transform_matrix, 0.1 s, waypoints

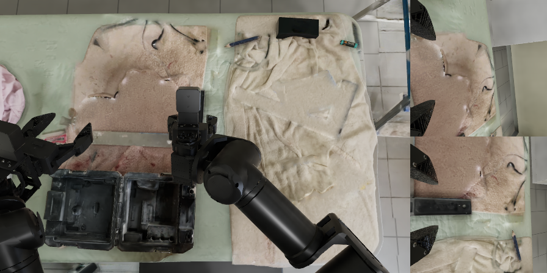R 491 43 85, 55 -1 -84, -3 -100 -1, 67. L 477 340 143, 77 -23 -60, -27 -96 2, 92. Camera 302 -2 853, 17 2 -98, 0 -100 -2
right matrix: 0.836 -0.030 0.548 0.491 -0.031 -0.999 -0.007 0.043 0.548 -0.011 -0.836 0.085; gripper: 0.067
left matrix: 0.581 -0.266 0.769 0.477 -0.142 -0.964 -0.226 0.340 0.801 0.022 -0.598 0.143; gripper: 0.092

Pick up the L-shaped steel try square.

right matrix: 0.830 -0.027 0.557 0.493 -0.024 -1.000 -0.012 0.045 0.557 -0.004 -0.830 0.085
